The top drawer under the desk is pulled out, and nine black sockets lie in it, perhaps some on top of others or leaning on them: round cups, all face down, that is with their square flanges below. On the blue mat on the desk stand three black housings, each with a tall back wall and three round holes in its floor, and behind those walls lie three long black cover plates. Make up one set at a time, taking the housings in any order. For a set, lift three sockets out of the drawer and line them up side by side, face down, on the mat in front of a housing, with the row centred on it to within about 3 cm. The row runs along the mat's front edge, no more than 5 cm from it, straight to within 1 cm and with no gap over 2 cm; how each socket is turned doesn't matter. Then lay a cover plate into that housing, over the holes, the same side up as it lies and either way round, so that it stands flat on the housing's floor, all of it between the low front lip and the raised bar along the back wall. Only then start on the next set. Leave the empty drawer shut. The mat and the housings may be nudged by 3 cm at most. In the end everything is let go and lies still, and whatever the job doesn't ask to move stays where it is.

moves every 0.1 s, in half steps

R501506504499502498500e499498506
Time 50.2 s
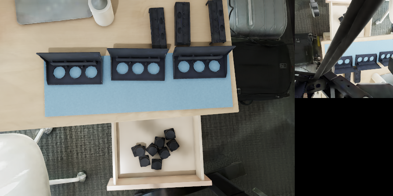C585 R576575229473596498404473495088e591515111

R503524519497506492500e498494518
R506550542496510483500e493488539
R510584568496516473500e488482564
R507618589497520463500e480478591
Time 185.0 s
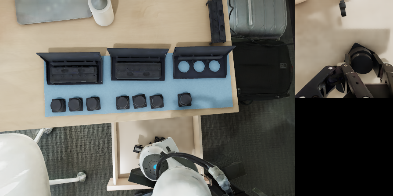C585 R515753216501600500404501528040e530583198

R502366499
R524324510499508498490
R545298520496516498490
R574290534496526498490
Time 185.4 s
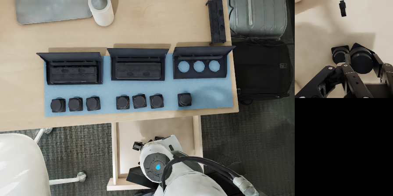C585 R516735221501600501406500533040e536567197

R591290542496532498490
R601296545496534498490
R601302542497534499490
R598310545497534499490
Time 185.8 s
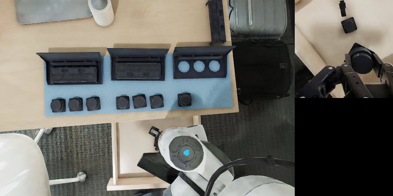C585 R528708233500600500414500552040e555544195

R596318549497536499490
R597340565496536501490
R597360582497536502490
R588402595495534503490
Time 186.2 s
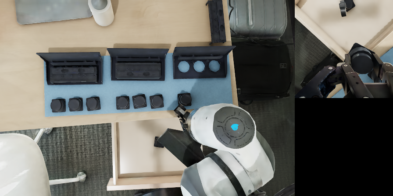C585 R543686246499600499428500569040e572530187

R578438604495530506490
R555488596495522506490
R536528585495518506490
R515560555493510504490
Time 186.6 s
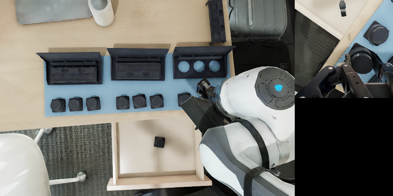C585 R553682261496600499439499579040e578530188

R501578533495502503490
R497576517
R496566512
R499544513
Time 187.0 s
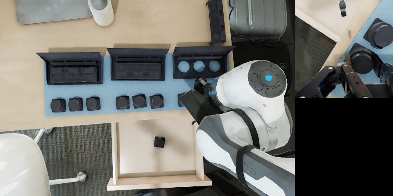C585 R553692262494600496441500581040e579538196

R501528512
R502514513503494498490
R502506511503494498490
R502502511503494498490
